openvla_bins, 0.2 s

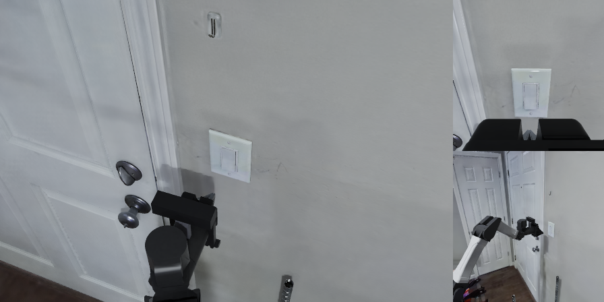R -27 86 915, 32 -74 59, 95 25 -20, 0. Camera 947, -1 -61 -79

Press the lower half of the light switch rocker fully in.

129 119 136 128 128 127 0
